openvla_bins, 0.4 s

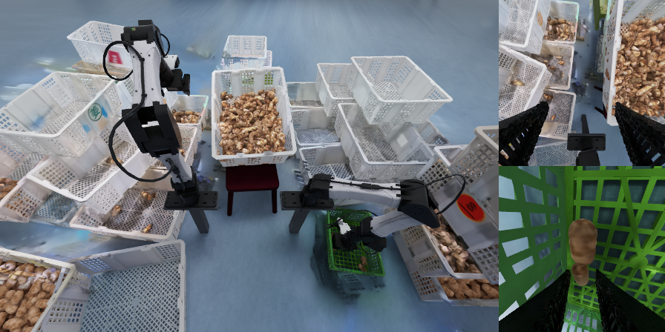R 416 390 987, -23 59 77, 97 20 13, 37. L -272 -270 750, 1 19 98, 100 -2 -1, 94. Camera 1039, 1 -62 -78

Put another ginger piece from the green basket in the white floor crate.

129 128 128 128 128 128 85 128 128 128 128 128 128 255
